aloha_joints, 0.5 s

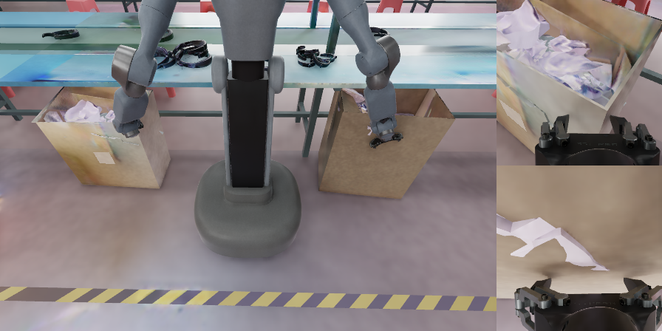R joints -85 55 28 34 21 14 4, 65 -725 -322, 42 -50 -76, -10 -86 50, 103. L joints 101 -71 -53 -60 -44 -14 19, 106 596 -261, 69 33 -64, 50 -86 9, 61. Camera -964 -7 554, 71 0 -71, 1 -100 0
[1.763, -1.234, -0.928, -1.047, -0.762, -0.245, 0.331, 0.59, -1.481, 0.963, 0.487, 0.589, 0.359, 0.250, 0.069, 1.00]

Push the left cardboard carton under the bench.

[1.763, -1.234, -0.928, -1.047, -0.762, -0.245, 0.331, 0.59, -1.469, 0.971, 0.481, 0.562, 0.351, 0.266, 0.071, 1.00]
